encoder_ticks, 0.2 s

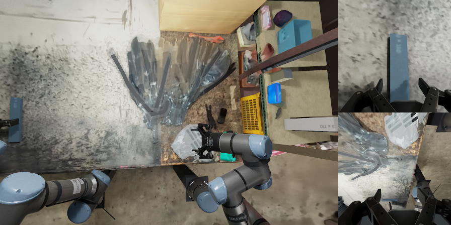R joints -67 -72 -98 -86 117 116, 379 -201 422, 1 50 -87, -100 0 0, 87. L joints -30 -116 -103 -44 77 58, 483 794 57, 26 1 -97, 1 -100 0, 87. Camera 450 22 1197, 7 -15 -99, -1 -99 15
1284,1225,930,1065,3385,3367,87,1702,732,880,1551,2928,2705,87

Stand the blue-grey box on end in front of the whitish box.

1284,1225,930,1065,3385,3367,87,1711,729,860,1574,2927,2714,88
